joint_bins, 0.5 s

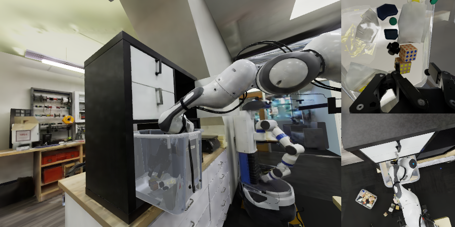R joints 8 57 -13 -69 47 136 -18, 823 48 114, 29 36 -89, 15 90 41, 59. Camera 382 513 379, 56 -82 7, -82 -57 -6

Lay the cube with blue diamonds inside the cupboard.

128 128 128 129 127 127 130 167
